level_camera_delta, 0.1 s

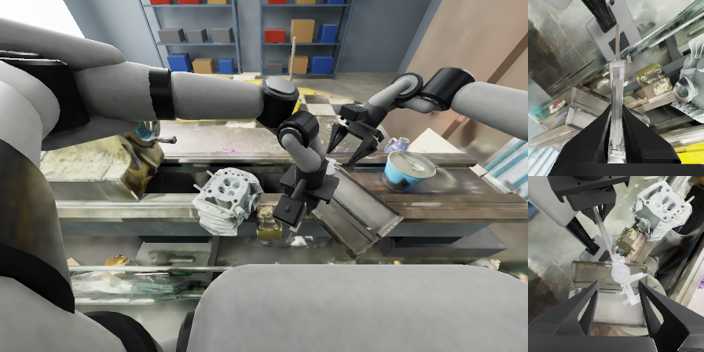R 198 300 363, -50 79 -35, -56 1 83, 62. L 95 348 232, 7 99 -8, -84 11 54, 15. Base. Camera 518, 0 72 70, 100 0 0

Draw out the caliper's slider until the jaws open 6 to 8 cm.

R494494500501496500501 L492497499501504500485 B500500500
